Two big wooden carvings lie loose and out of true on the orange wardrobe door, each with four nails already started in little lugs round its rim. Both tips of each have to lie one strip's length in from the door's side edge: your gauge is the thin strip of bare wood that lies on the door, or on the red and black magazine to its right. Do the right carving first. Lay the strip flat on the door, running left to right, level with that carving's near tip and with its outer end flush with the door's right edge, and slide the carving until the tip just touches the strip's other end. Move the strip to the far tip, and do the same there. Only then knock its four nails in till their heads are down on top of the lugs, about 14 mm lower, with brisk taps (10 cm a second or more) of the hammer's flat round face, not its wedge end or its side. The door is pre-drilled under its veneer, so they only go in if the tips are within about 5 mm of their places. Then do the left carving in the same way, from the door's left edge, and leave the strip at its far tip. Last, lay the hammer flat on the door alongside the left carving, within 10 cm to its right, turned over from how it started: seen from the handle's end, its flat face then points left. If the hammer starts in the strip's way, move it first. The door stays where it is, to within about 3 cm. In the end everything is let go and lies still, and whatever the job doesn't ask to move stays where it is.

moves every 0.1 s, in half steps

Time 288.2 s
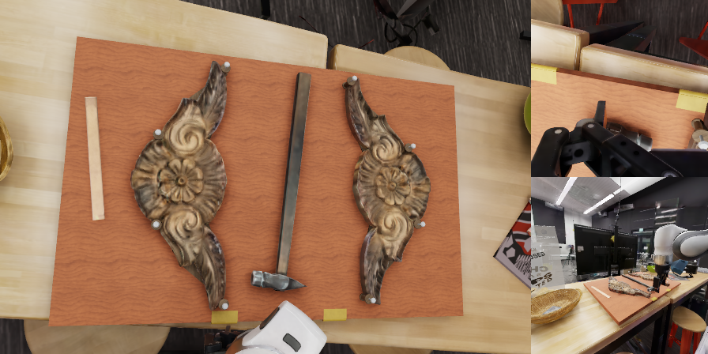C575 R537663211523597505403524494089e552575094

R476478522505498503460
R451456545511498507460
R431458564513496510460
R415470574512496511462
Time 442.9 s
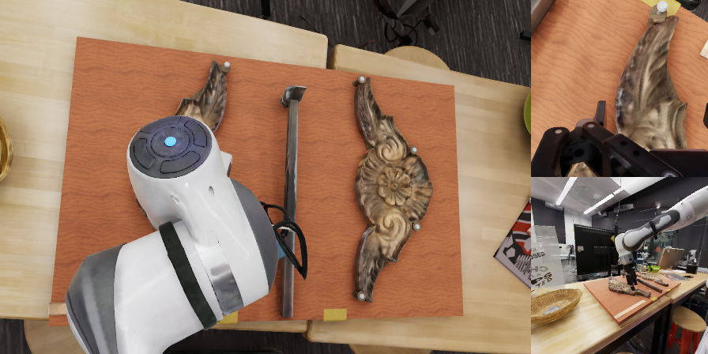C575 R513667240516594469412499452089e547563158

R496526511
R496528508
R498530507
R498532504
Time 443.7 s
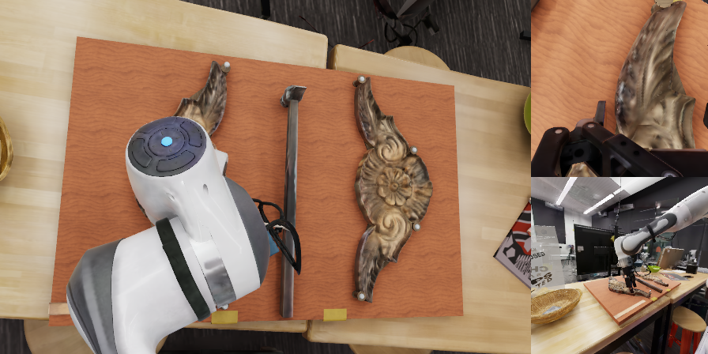C575 R513671242516594470412500452089e546563160

R502510499
R500506497
hold
R500496497
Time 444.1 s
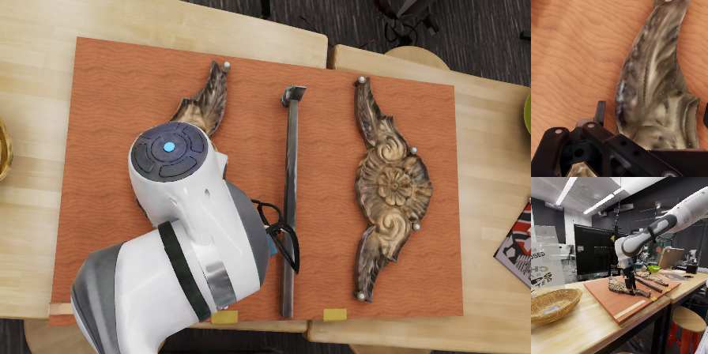C575 R513673242516594471412500452089e546563159

R500494497
R500494497
R500496497
hold
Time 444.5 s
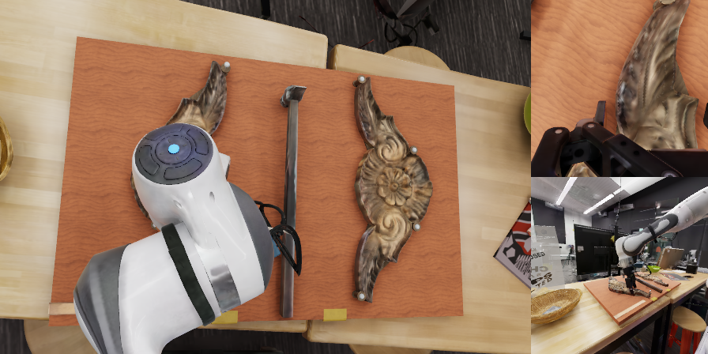C575 R513673242515595471412499452089e547563159

hold
hold
R500502500500500497460
R501502502500500497460
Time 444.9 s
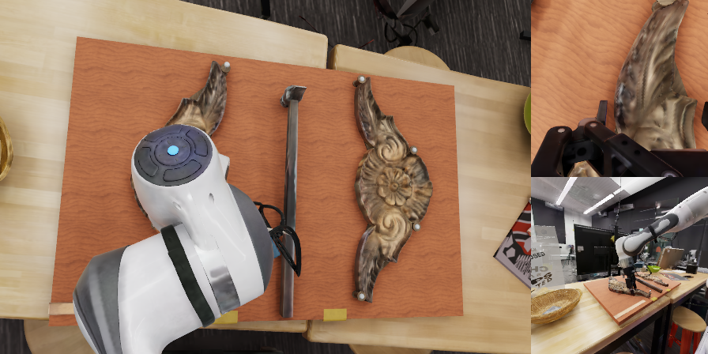C575 R513673241515595471412499452081e547563159

R501500502500500497460
R503500503500500497460
R503500503500500497460
R503500503500500497460
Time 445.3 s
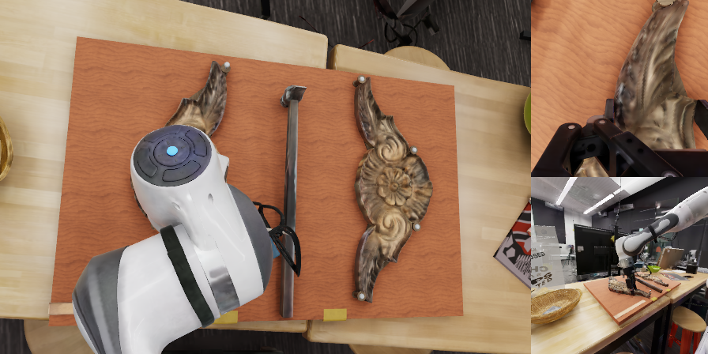C575 R513673241515595472413499452076e547563159

hold
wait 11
R500498500
R497492500
R486496499500504500490
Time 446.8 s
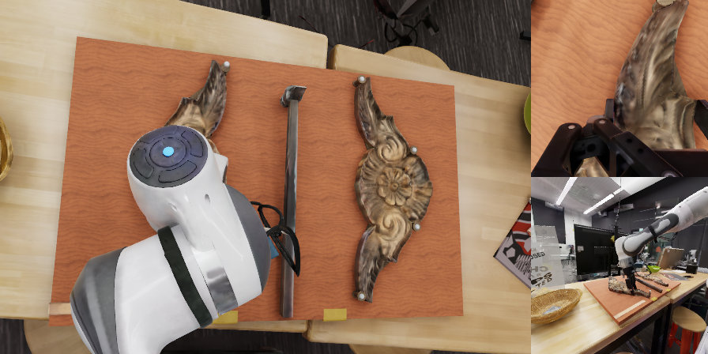C575 R513673241516595472412500452076e546563159

R477500500500508500490
R474500500498508501490
R472500500498508501490
R468500498498506504490
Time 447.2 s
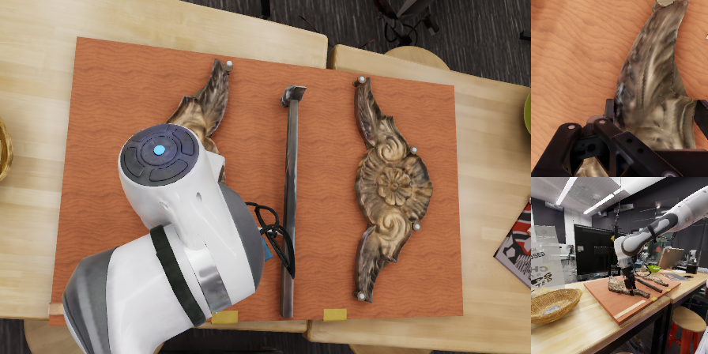C575 R511672242517595472411502454076e546563159

R463500496498506504490
R462500495497506505490
R461500493497506505490
R461500493495504507490
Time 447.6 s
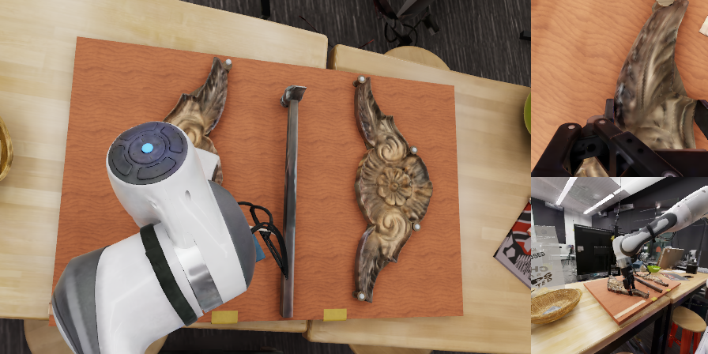C575 R509672242517595472410503456076e545563160

R465502492496504508490
R468502490496504508490
R471502490496504508490
R473502489496502508490
R473502489496502508490
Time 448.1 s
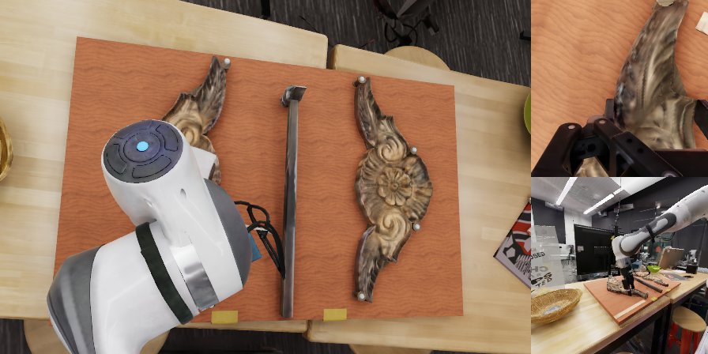C575 R508672243517595472410503456076e544563160

R473502489496502508490
R477500490497502505490
R485500494
R492500496
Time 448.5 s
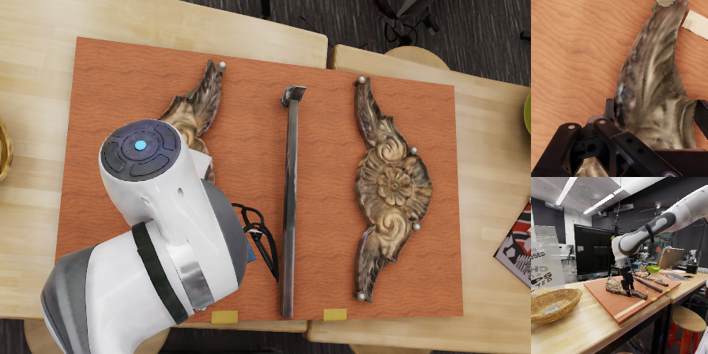C575 R505673242514595471410501457076e544564161

R496500498
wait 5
R499498498
R496498498
hold
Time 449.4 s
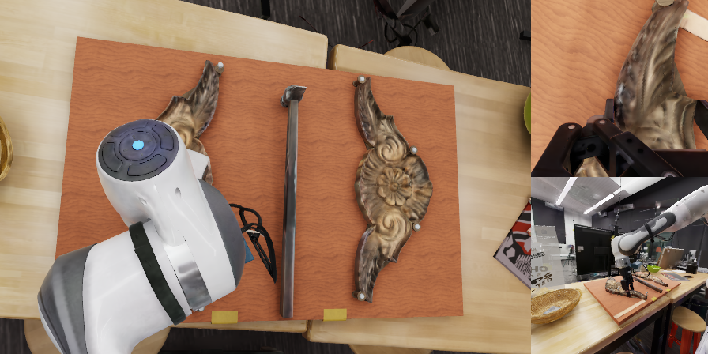C575 R505673241514595471410500457075e543564161

hold
hold
hold
hold
R501498502500500500514
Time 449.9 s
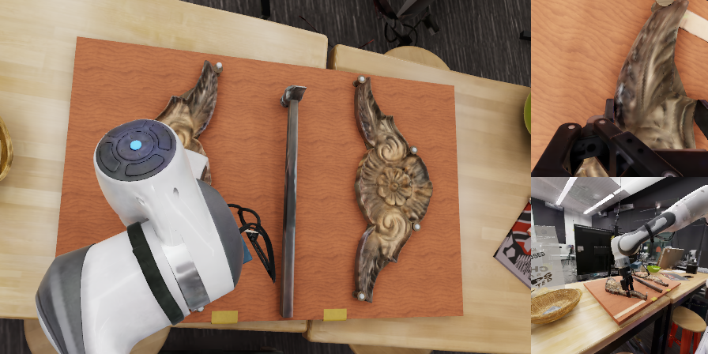C575 R504673241514595471410500457075e543564161

R501498502500500500514
R501498502500500500514
R501498502500500500508
hold
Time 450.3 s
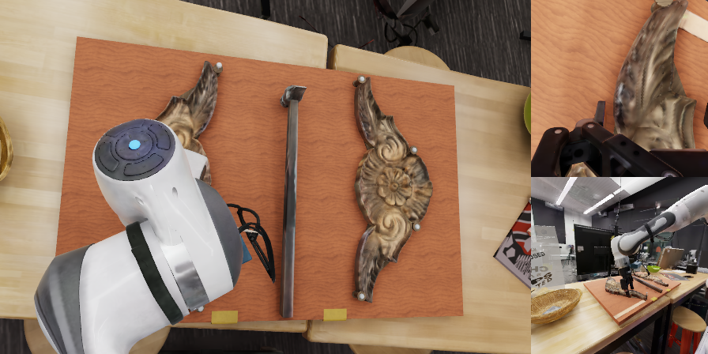C575 R504673241514594470410500457089e543564161

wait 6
R499460498500504500500
R496422495500506500500
R492414493500522503500
R488422489501536504500
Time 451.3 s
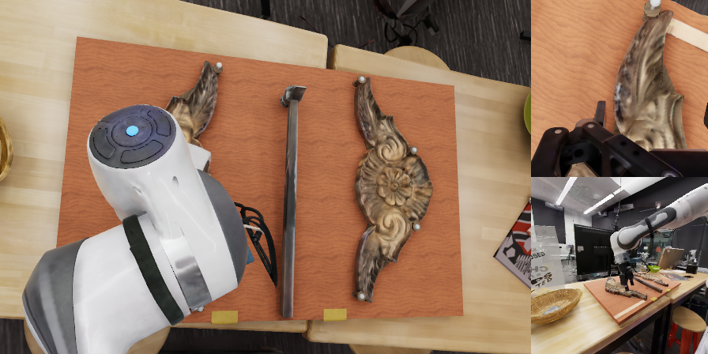C575 R503664241513594469407500463089e544563160

R486444483501548504500
R488460479498554504500
R486472476497556503500
R481478474497556503500
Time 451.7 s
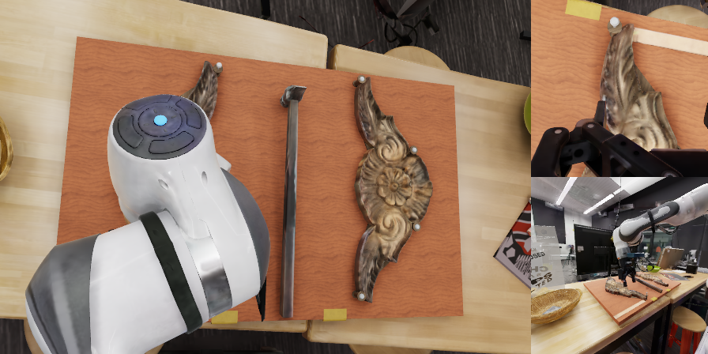C575 R500659240504594466401499484089e547563158

R479486471497556503500
R478490466497556503500
R477496462500556503500
R476500460500556503500
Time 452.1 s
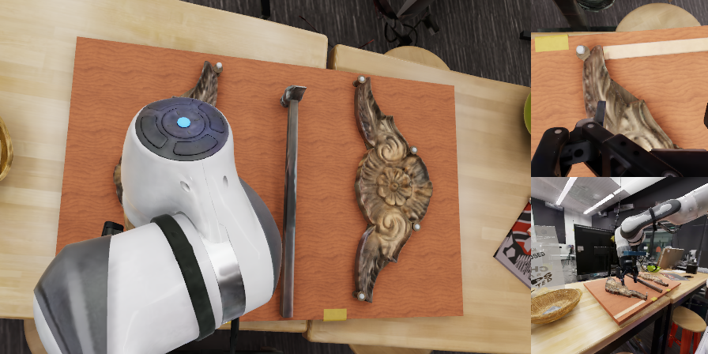C575 R496656236493593463401499516089e549562156

R474502462503558503500
R473504463504558505500
R474504462504558505500
R474506462504560505500
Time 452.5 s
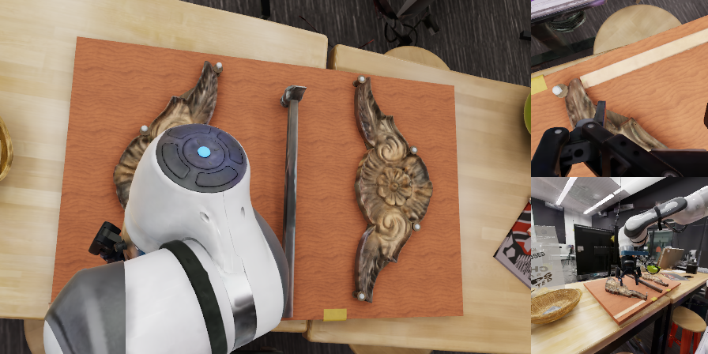C575 R490656232483592466409499542089e552561151

R477506462504560505500
R477508462504560505500
R478512464503558503500
R481514464503558503500
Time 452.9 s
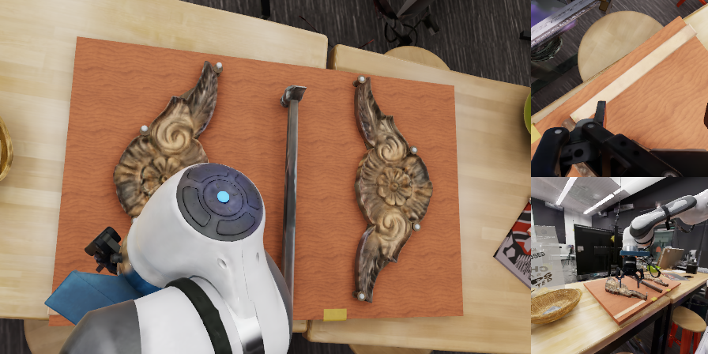C575 R486656229474592470423499564089e556561146

R482516465503560503500
R485518469503560503500
R488522469503560503500
R489524470503560503500
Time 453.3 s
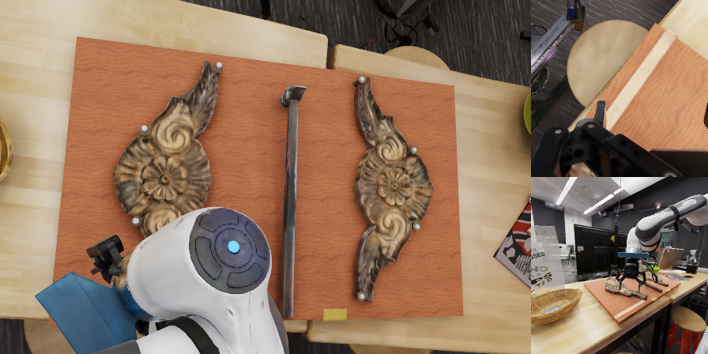C575 R481659226466591478447501585089e559561140

R492528471504560502500
R493528472504560502500
R495530475504556502500
R500528477504550502500
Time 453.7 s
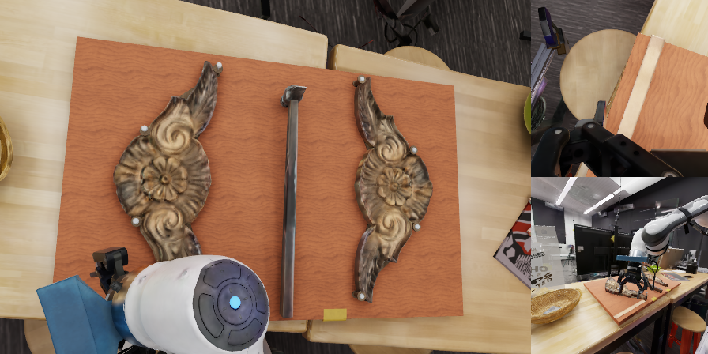C575 R478662223461591486469502595089e561561135

R505526481504544502500
R509524485506538501500
R508522488506534501500
R510520490506532501500
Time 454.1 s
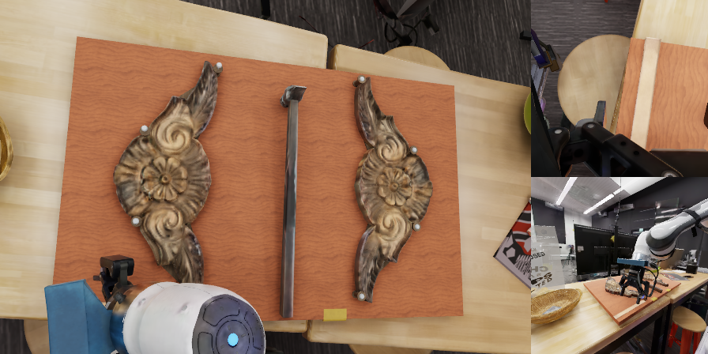C575 R476665221459591493490503599089e562562132

R508520491506532501500
R511516491507526502500
R513510494507516502500
R516506495507510499500
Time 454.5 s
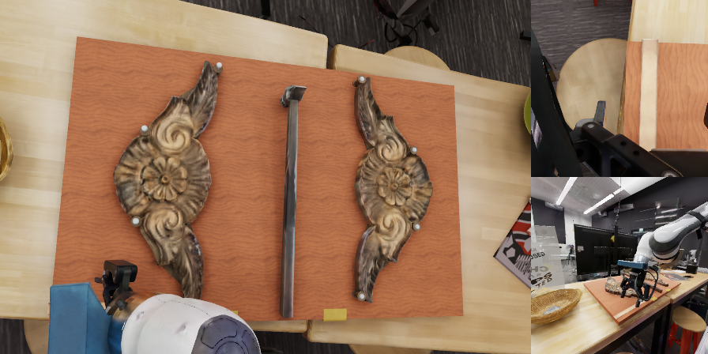C575 R475667220458591497499503600089e562562130

R517504499507508499500
R517502499507506499500
R517504499507504499500
R513502497506504501500
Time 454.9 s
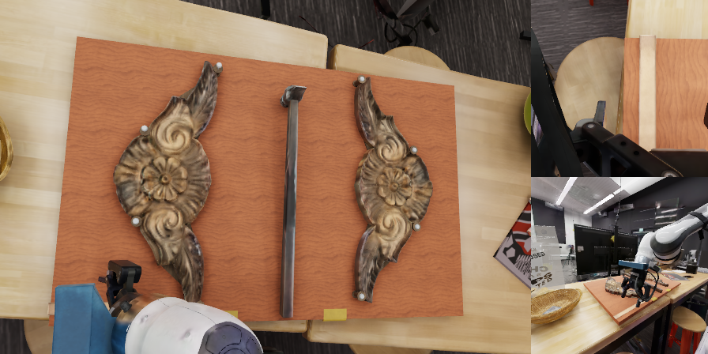C575 R476667220458591499502502600089e562562129

R509502495
R505500496
hold
hold
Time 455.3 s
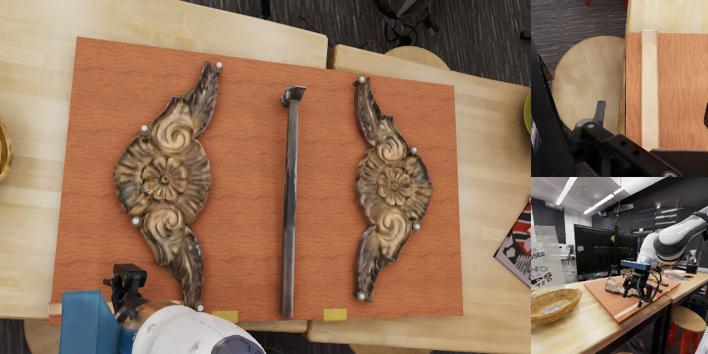C575 R477668220458591501503500600089e563562126

R497500503
R497500503
R497500503
R497500503
R497500503
R497500503
R497500503
R497500503
R497500503
R497500503
R497500503
R497502503
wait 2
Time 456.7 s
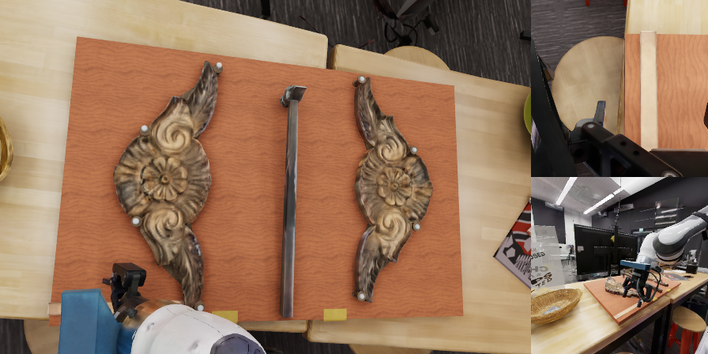C575 R477667220457591501503500600089e563562127

hold
hold
hold
R500504500500498500460
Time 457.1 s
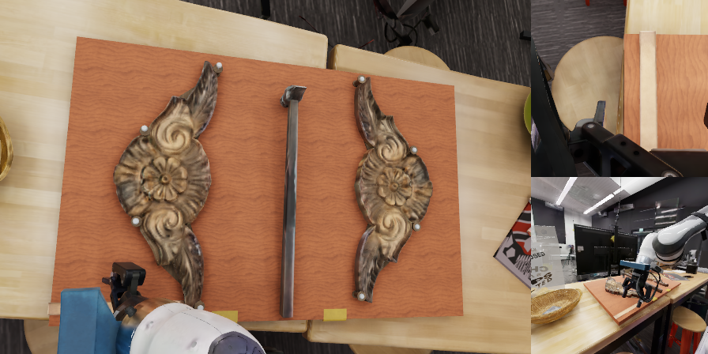C575 R477668220458591501503500600088e563562127

R500510500500498500460
R500516500500498500460
R501520502502498499462
R501522502503498500472
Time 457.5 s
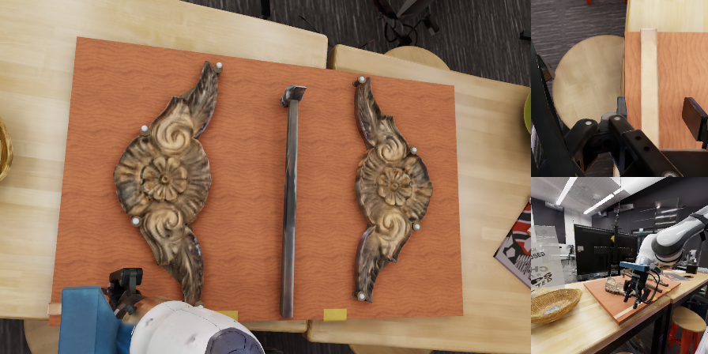C575 R477669220458591500503501600056e562562128

R501520502503498500482
R500520500503498500492
R502522499
R500520497
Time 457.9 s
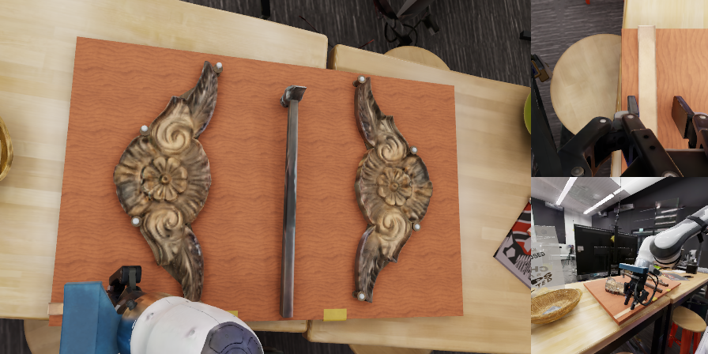C575 R477672221458591500504501600038e561562130

R502518496
R501516494
R502514493
R502514493
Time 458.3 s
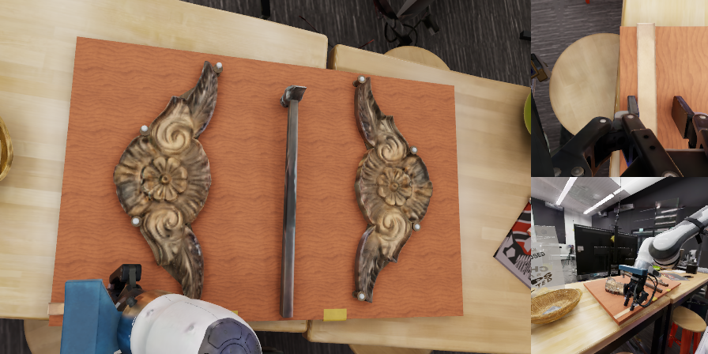C575 R477673221458591500504502600038e560561131

R502514493
R501514492
R501514492
R502512490
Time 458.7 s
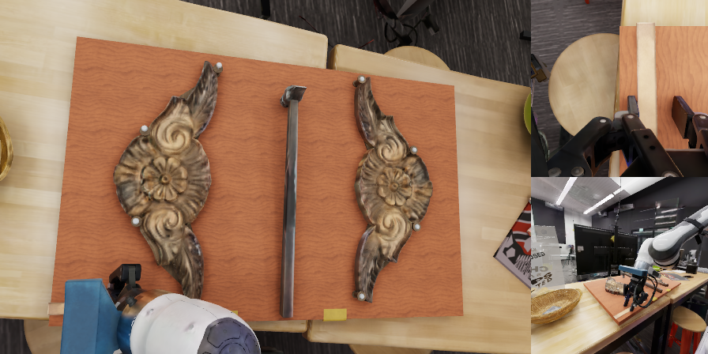C575 R477674221458591500504501600038e560561131

R504512492
R505512491
R505512491
R505512491
R500500500500500500500
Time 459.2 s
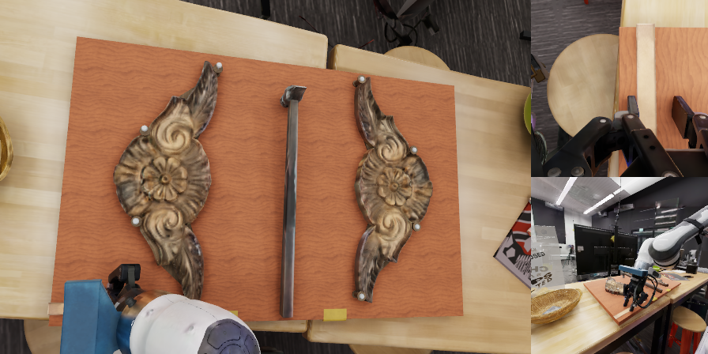C575 R476674221458591501503501600038e560561132

hold
hold
hold
R500502500500500500462
R500504500500500500462
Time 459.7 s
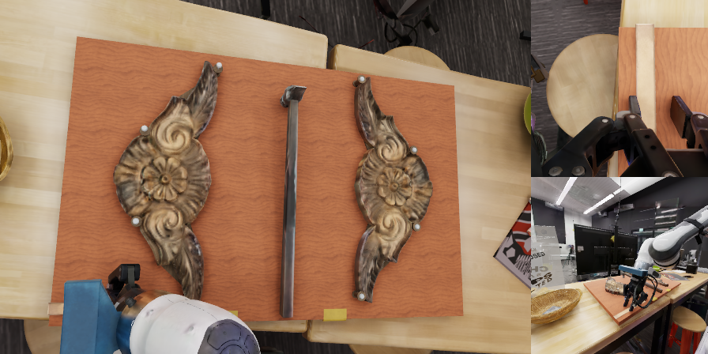C575 R476673222458591501503500600030e560561132

R500504500500500500465
R500506497499500498475
R501506494499500498482
R501504494499500498482
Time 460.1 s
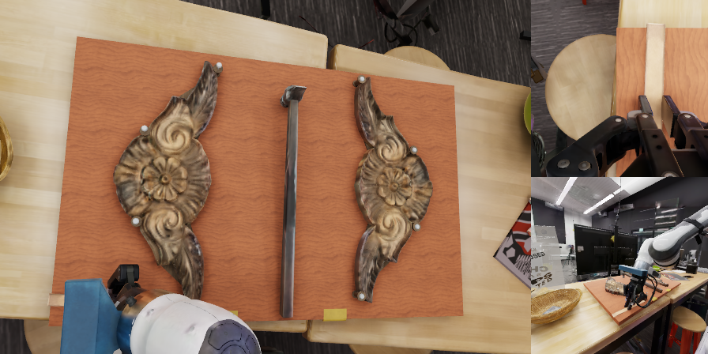C575 R476673222457591502504500600017e560561132

R499500496498500504482
R499496496498500507490
R486496496498500507490
R475494497
R466474499
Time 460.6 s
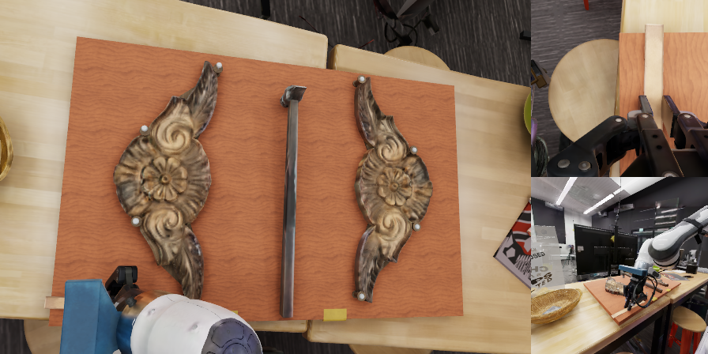C575 R475673221456590501504501600017e560561132

R460454501
R471418531
R486388555
R505390576
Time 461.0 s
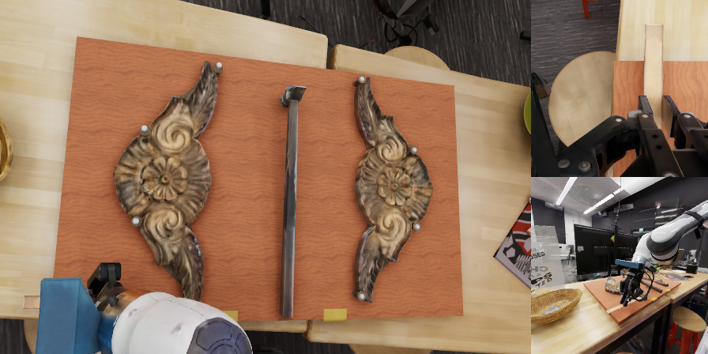C575 R470664224453588501503501600017e560561132

R522404590500500497490
R526428587
R527456591499498493490
R525474598498498491490
